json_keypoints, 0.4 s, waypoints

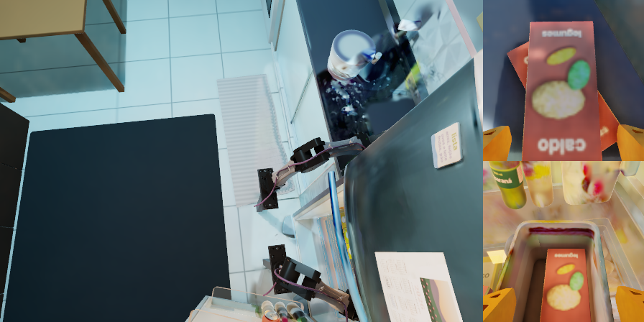R 382 -360 81, 89 -9 -45, -10 -99 -2, 67. L 496 219 57, 57 -26 -78, -40 -92 1, 70. Camera -166 -89 1248, 4 31 -95, 99 -11 0
{"right": {"points": [274.9, -349.9, 134.5, 386.3, -316.9, 81.7, 377.3, -403.5, 80.2]}, "left": {"points": [427.0, 249.9, 150.2, 477.9, 178.1, 57.1, 513.8, 260.4, 56.5]}}

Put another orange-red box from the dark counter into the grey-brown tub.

{"right": {"points": [182.2, -324.8, 131.5, 296.2, -275.0, 95.2, 294.1, -372.3, 86.5]}, "left": {"points": [427.3, 249.2, 150.1, 480.6, 181.9, 56.9, 512.8, 256.9, 56.8]}}
